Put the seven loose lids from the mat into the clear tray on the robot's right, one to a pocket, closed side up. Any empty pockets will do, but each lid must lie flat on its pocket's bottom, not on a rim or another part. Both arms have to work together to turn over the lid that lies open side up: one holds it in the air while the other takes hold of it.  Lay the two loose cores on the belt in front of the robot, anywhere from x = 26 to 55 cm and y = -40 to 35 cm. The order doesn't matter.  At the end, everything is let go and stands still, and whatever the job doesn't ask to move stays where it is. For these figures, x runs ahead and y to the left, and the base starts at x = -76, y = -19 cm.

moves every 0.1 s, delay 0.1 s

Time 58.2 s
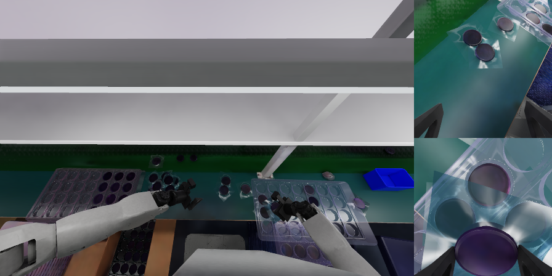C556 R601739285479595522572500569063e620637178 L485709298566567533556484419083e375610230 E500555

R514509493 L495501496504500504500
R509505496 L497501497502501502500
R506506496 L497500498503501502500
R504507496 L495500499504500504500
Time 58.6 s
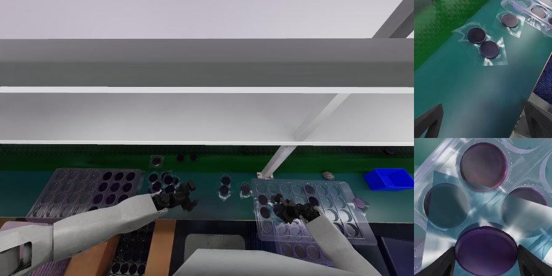C556 R604742284479595522572500570063e620636178 L484710297564568536556491418083e374610229 E500555

R504508496 L494501498504500504500
R503508496 L496501496504501503500
R503508496 L495501497504501504500
R502507496 L496501497503500503500
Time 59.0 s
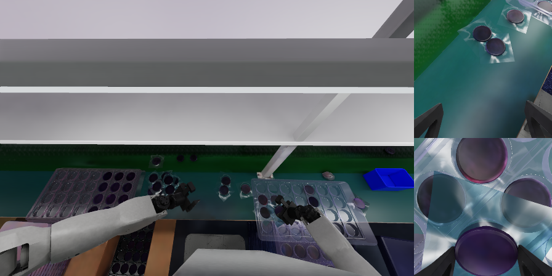C556 R607745282479596521572500569063e620636178 L482710297560569540556499417083e374609229 E500555

R501503498 L498500498
L499500498
L500500498
hold
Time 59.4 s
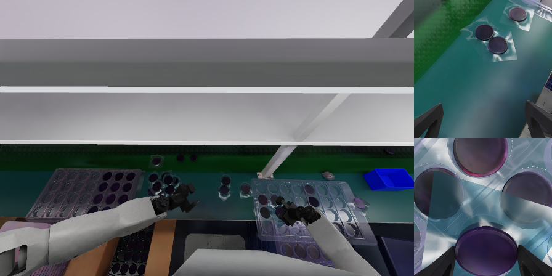C556 R607745281480596521572500569063e620637178 L481710297559569541557501418083e374609228 E500555

hold
R495501502
R491501504
R493503502
R499505499
R504507498
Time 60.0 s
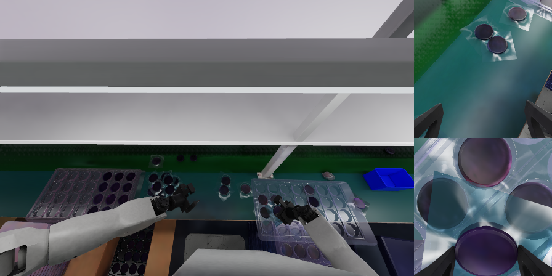C556 R605746283479595521572501569062e619637178 L481710297559569541557501418083e374609228 E500555

R504508498
R504505498
R504502498
R506501497500498499490
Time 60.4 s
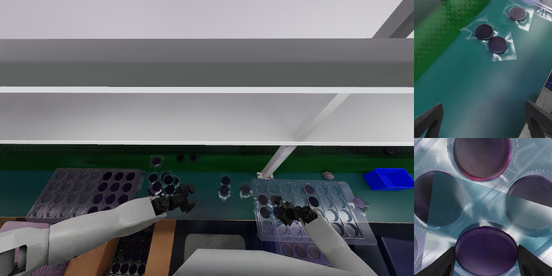C556 R606748282479595521572501569062e619638179 L481710297559569541557501418083e374609228 E500555

R507501496500496498490
R506501496500492498490
R505501496500489498490
R505502496499488496490
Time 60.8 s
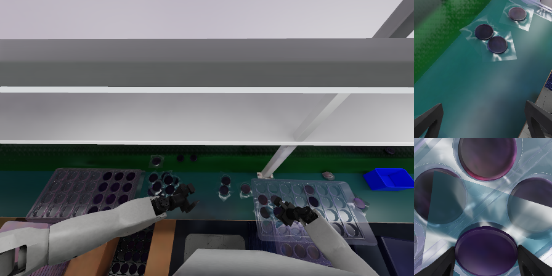C556 R606748282478595521566498576062e621637180 L481710297559569541557501418083e374609228 E500555

R505502497499488495490
R504501498497488493490
R504502498494489491490
R503502498492491490490
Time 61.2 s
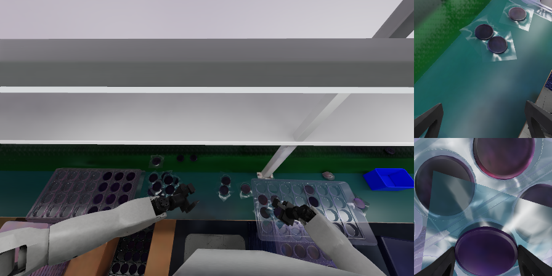C556 R606748281484598514552496585063e625635184 L481710297559569541557501418083e374609228 E500555

R502502499492493490490
R503503501493494489490
R503503502493494490490
R501502501496497495490
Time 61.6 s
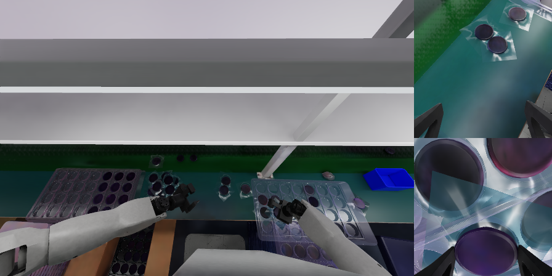C556 R606750281497600502544499590063e627635190 L481710297559569541557501418083e374609228 E500555

R501503500
R501502500
R500501500
hold
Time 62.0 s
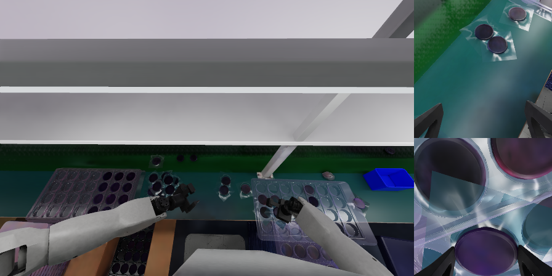C556 R606750282498600501543500590063e628636193 L481710297559569541557501418083e374609228 E500555

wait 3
R500501501500500499514
R500501501500500499514
R500502499500500500511
R498502496
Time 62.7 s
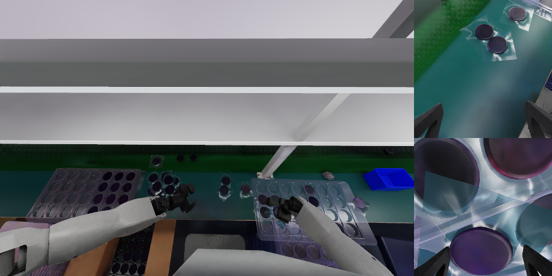C556 R607750283499600502543498590074e628636193 L481710297559569541557501418083e374609228 E500555

R499501497
R499501497
R499501498
R499495498501504502500
R499489498502508503500
R500484495502512505500
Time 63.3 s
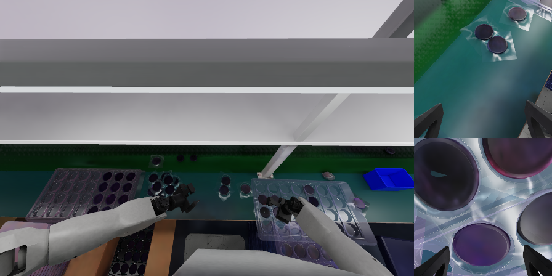C556 R607749281497600502548500588075e627635191 L481710297559569541557501418083e374609228 E500555

R502479498504514506500
R506477497505515506500
R507479491504515505500
R506485488503513505500
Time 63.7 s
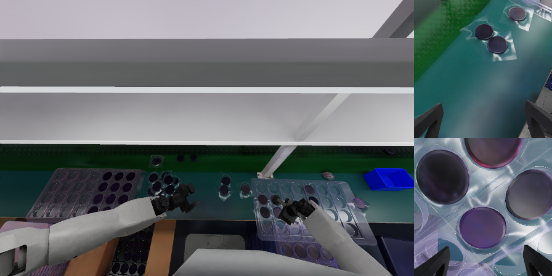C556 R609740280490599510565499576075e626634182 L481710297559569541557501418083e374609228 E500555

R504489489503511505500
R502493494501506503500
R501496499
R501496504
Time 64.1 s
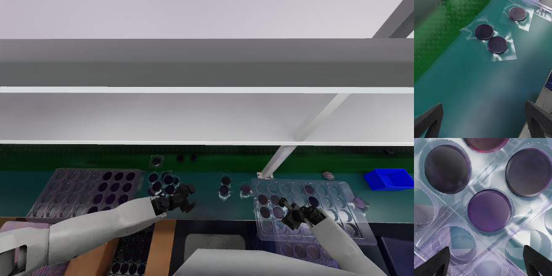C556 R610739275487598512573501569075e624633174 L481710297559569541557501418083e374609228 E500555

R502495506
R502496506
R502496506
R502496505
R501498503
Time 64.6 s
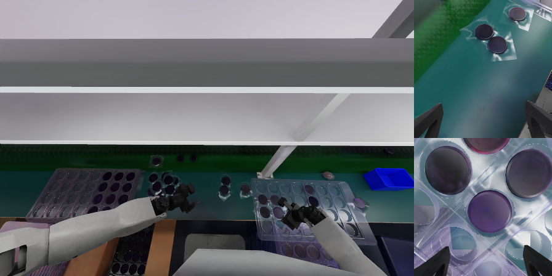C556 R610738276487598513573501569075e624633175 L481710297559569541557501418083e374609228 E500555

hold
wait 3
R495500505
R489500510
R481501520500497499500
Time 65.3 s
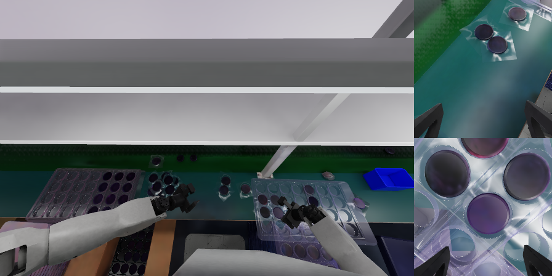C556 R609738279487598513573501568075e624634177 L481710297559569541557501418083e374609228 E500555

R474502525500495498500
R473501527500495498500
R476500528500495497500
R477501528499494497500
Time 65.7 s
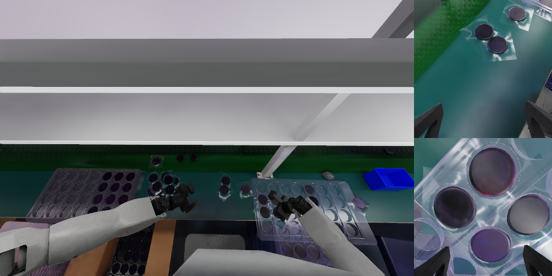C556 R599738286488599511568500573075e622638184 L481710297559569541557501418083e374609228 E500555

R474501530499494498500
R474500531500494498505e483514530
R475499532500494497505e481514529
R471501529499495497500
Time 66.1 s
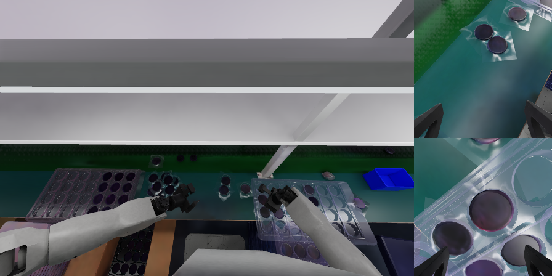C556 R590739297491599508561499579078e618642196 L481710297559569541557501418083e374609228 E500555

R469501528499495498500
R472500530499494498500
R475500530499494497500
R475500532500494497500e476509531
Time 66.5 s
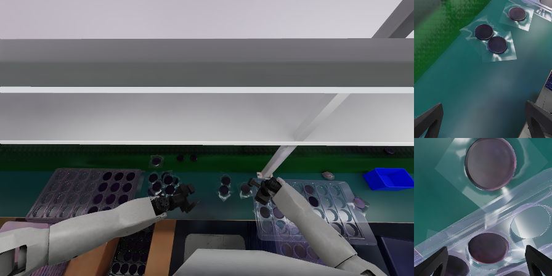C556 R577740307494600503554500584079e611646210 L481710297559569541557501418083e374609228 E500555

R473500532500494498500e472509530
R469502527499495499500
R479501517499497499500
R486506513500497499500
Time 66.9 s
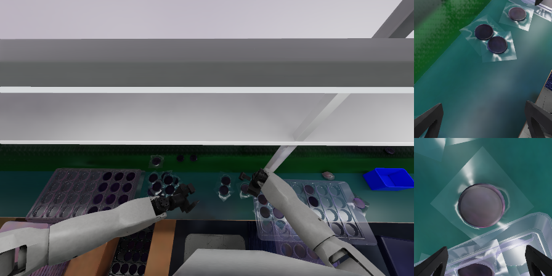C556 R568741316496600502548500588079e604648219 L481710296559569541557501418083e374609228 E500555

R489512509500497499500
R491516504500497498500e477506505
R490513503e477507502
R484511500499498500500
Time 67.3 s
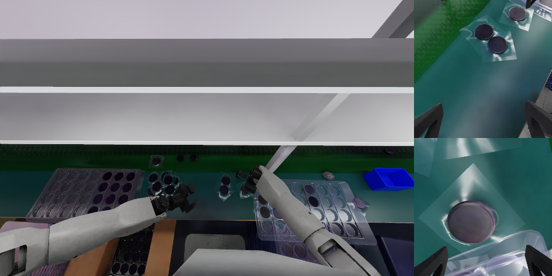C556 R566745320499600502546499589079e599649224 L481710296559569541557501418083e374609228 E500555

R490507499
R497506499
R501505500e490503496
R502507499e488504495
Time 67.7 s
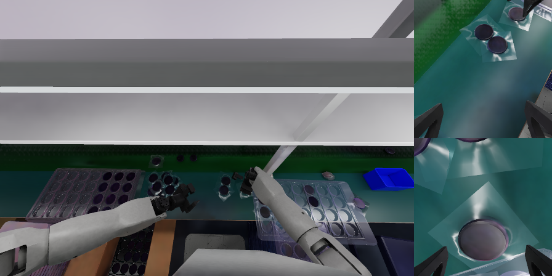C556 R562747319499600501544500590079e594651225 L481710296559569541557501418083e374609228 E500555

R498509496
R494511491
R497508492
R499504496
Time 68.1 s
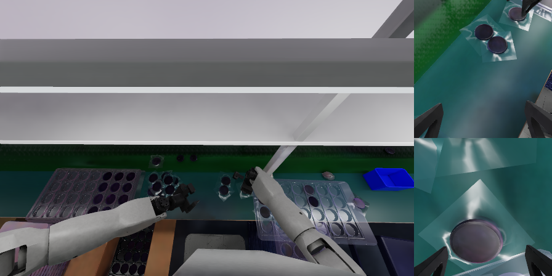C556 R562749320499600501545499589079e591651224 L481710296559569541557501418083e374609228 E500555

Re495502497
Re495502497
R498502498
R498502497
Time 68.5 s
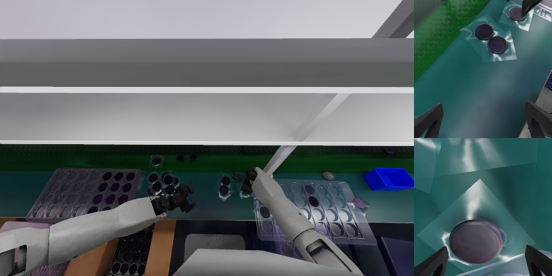C556 R562749320499600502545499590079e590652224 L481710296559569541557501418083e374609228 E500555

R499502497
R499501498
hold
hold
